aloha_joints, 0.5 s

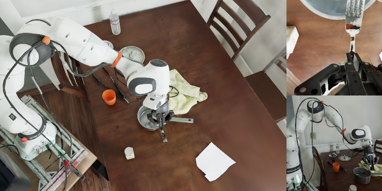R joints 0 34 -46 -111 -4 136 93, 402 -489 171, -31 -35 -88, 77 -63 -2, 9. Camera 109 -629 1123, 34 30 -89, 64 -76 0
[0.000, 0.602, -0.802, -1.932, -0.077, 2.371, 1.618, 0.11]

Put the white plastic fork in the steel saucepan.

[0.263, 0.568, -0.909, -2.060, -0.258, 2.398, 1.809, 0.00]
